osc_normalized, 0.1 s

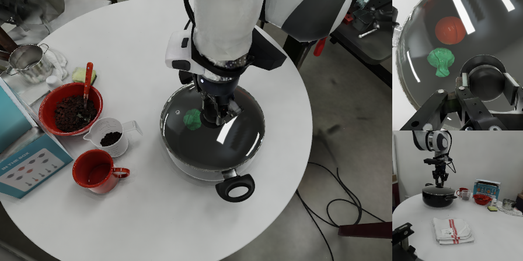R 632 193 150, 0 0 -100, -8 100 0, 45. Camera 827 430 661, -24 -38 -89, -85 53 0

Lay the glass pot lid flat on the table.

[0.000, 0.000, 0.041, 0.000, 0.000, 0.000, 0.89]
